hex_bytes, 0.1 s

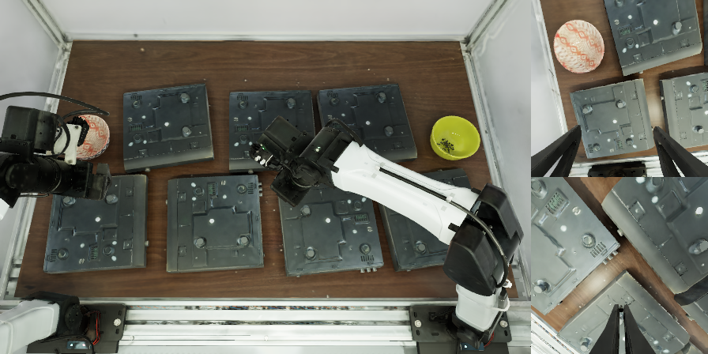R 50 767 276, -18 98 13, 61 0 80, 4. L -355 699 267, 4 95 32, 99 0 -14, 88. Camera 861, 0 93 36, 100 0 0

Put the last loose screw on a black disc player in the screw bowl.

7AC88A7E37EE80083DFFF800800800800800800001
